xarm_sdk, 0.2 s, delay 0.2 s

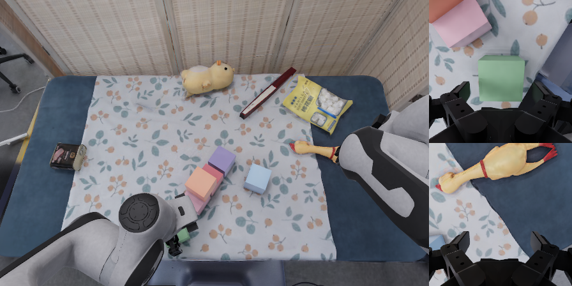R 419 -394 195, 0 -1 -100, -55 -84 1, 85. L 266 122 100, 0 0 -100, -91 -42 0, 85. Camera 201 -17 873, 40 2 -91, 1 -100 -2
right.set_servo_cartesian([418.9, -394.5, 194.5, 179.5, -0.1, -33.2])
right.set_gripper_position(850)
left.set_servo_cartesian([265.7, 121.9, 100.4, 179.9, 0.2, -65.1])
left.set_gripper_position(846)

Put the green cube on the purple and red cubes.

left.set_servo_cartesian([265.7, 122.2, 57.4, 179.9, 0.2, -65.1])
left.set_gripper_position(850)
